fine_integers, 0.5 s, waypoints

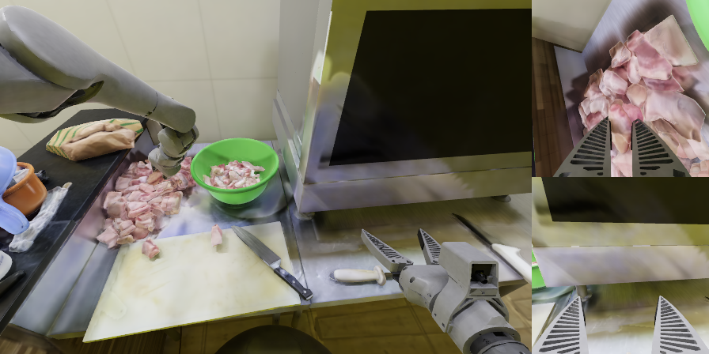R 345 -263 195, 93 -1 -37, -1 -100 2, 119. L 686 440 91, 40 55 -73, -31 -67 -67, 34. Base. Camera 59 27 626, 75 1 -66, 1 -100 0
34460,-26326,19511,25776,142,17537,11909,68604,44032,9103,-23542,5834,-3550,3368,0,0,0

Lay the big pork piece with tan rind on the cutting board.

34468,-26331,19491,25770,142,17543,11910,66082,41781,14105,-23581,5848,-3444,0,-18,26,3
